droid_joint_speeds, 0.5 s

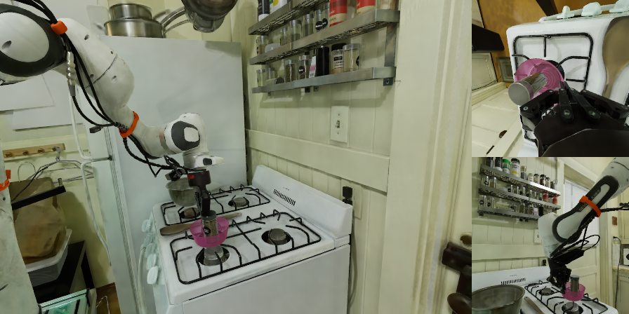R joints 20 5 8 -129 -17 124 39, 456 184 98, -2 -27 -96, 3 96 -27, 3. Camera 273 -532 468, 38 90 -22, 91 -40 -6

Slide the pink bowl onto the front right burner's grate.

[0.00, 0.02, 0.00, 0.01, -0.01, -0.01, -0.01, 0.75]
